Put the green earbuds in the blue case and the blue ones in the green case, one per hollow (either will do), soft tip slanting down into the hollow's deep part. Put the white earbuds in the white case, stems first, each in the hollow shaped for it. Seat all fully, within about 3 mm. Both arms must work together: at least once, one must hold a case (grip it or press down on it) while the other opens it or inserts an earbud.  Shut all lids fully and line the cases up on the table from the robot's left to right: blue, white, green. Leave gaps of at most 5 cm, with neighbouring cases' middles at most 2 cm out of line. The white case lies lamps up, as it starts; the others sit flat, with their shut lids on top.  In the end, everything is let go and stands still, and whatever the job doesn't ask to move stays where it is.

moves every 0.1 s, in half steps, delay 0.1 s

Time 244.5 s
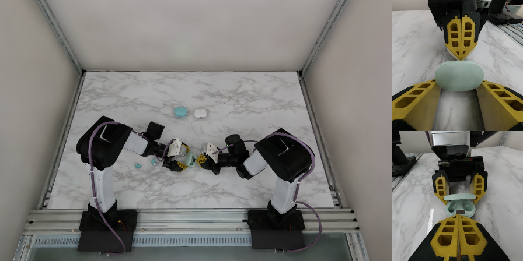C560 R498736348411543514517503598000 L493740350588544484482500402061

R474468511505500504500 L499502498499500502512
R480470511 L499502498
R478468512505502504500 L497504497
R476468512505502504500 L497504497
R471466513505502506500 L488496499
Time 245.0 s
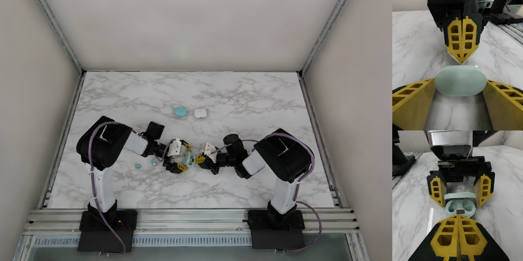C560 R497736348411544514517502599000 L493740350588544484482501402076

R469464512505502506500 L479488500
R469464514505502506500 L472482502
R469466514505500506500 L465474505
R469466514505500506500 L464468510
R469468512505502506500 L463460514
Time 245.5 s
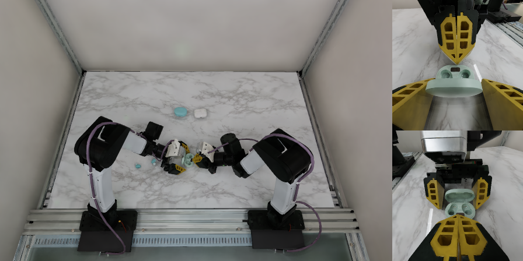C560 R494735349411544514517502599000 L490740348587546483481500402076

R472472509503502505500 L466454517
R479474508 L469448520500498494500
R489466509503502505500 L472440523503498490500
R498458508503502505500 L473434528505498489500
R505452506503502505500 L484436527508498488500
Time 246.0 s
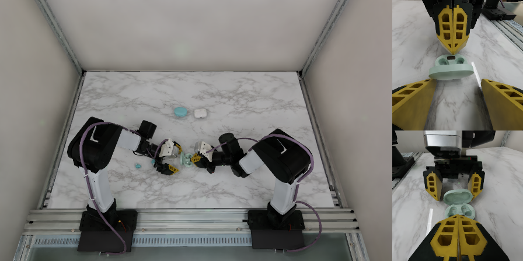C560 R493734349411544514517502599000 L483739347585549481482495402076

R508450507504500507500 L497438530510500486500
R512458503503500505500 L506440531511500484500
R509472498 L509442534513500483500
R507474492 L508442536513500483500
R507474490503496505500 L508442536514498481500
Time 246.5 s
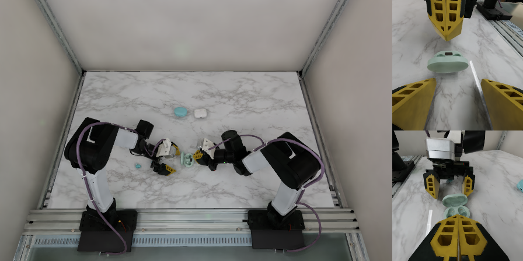C560 R495730350411543516519501598000 L481738347584550480481492402076

R511470491503496505500 L509446532511498482500
R510468493503496505500 L508460517506500485500
R504470493505496506500 L508478507503502488500
R500476492503496505500 L504490501500502494500
R498482491503496503500
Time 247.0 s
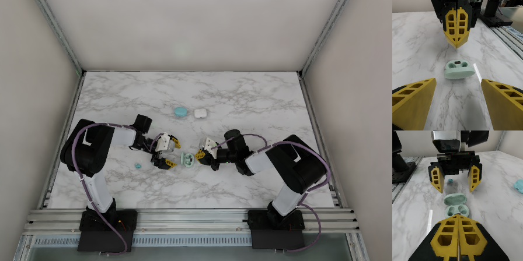C560 R497728350411543516519502598000 L481732351587546484482499402076

R497480495503496503500
R497478495503496505500
R497476497505496506500
R497478497505496506500
R499488498 L500504500
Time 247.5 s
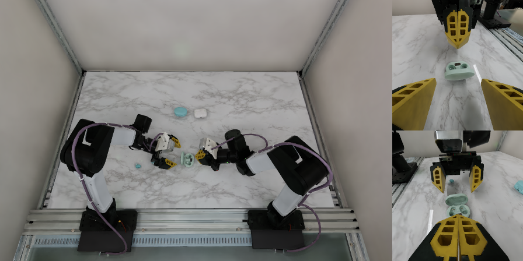C560 R497727349411543516518502598000 L482731351588544483481500402076

R501496498
L500504500
L500504500
L500504500
L498504499
L498504499
L492504498498490501495
L485506494497480503495
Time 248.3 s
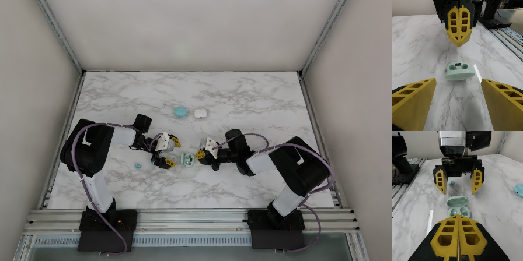C560 R497726349410541515517501599000 L482731351588544483481500402076

L476506491494466505494
L469500493496454507494
L467496505500446508494
L467496513502442507494
L465496519502440507494
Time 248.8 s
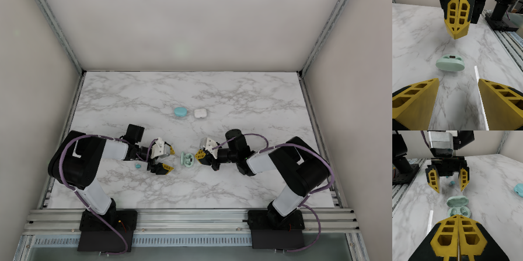C560 R497726349410541515517501599000 L477732345588547498501493400065

L464496523502438507494
L462494524502436507494
L460494522502436507494
L459494519502434507494
L460494517500434506494
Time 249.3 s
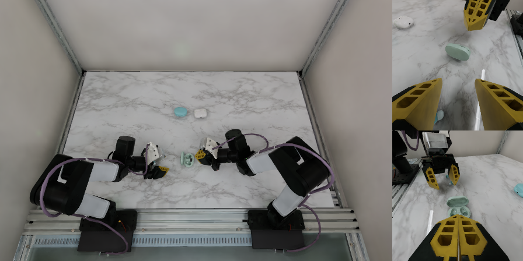C560 R497726349410541515517501599000 L470733344583552522531491405055

L460496515500436506494
L456496516500434506494
L452500513500432508494
L448504508496432507494
L441514504491430508494
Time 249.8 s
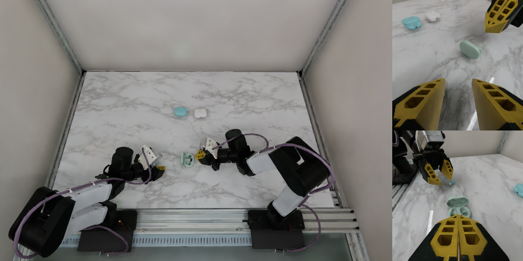C560 R497726349410541515517501599000 L465730343568555549562493422043

L435522502489428509495
L432524499488426511500
L427526500488424511500
L423524500490422512500
L422518504495422511500
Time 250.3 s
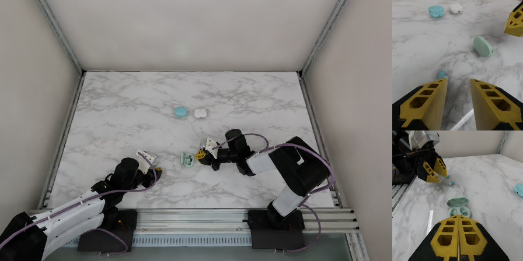C560 R497726349410541515517501599000 L459731340548561563583492445038

L423506507499422510500
L428490512504422507500
L433478516507422504500
L437478517510426503500
L444484515512440503500
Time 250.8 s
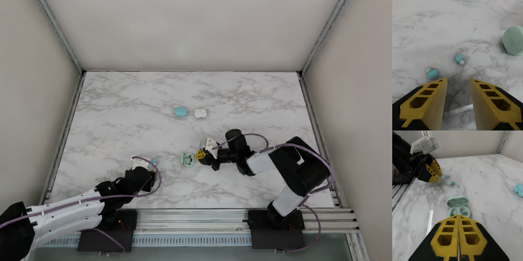C560 R497726349410541515517501599000 L451735337519570569597496477038

L449484512513446504500
L457480512514454502500
L463476512514458502500
L466478511514460502500
L466480509513462504500
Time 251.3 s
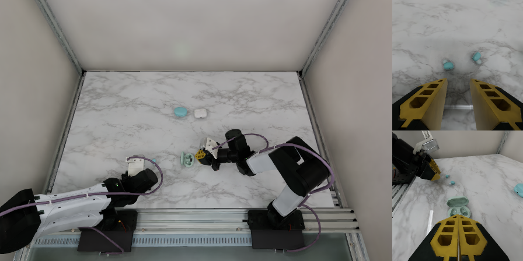C560 R497726349410541515517501599000 L445735336500572569600499502038

L470482510515466504500
L472480511516472503500
L480478513518478503500
L483478514518484503500
L489478516518490503500
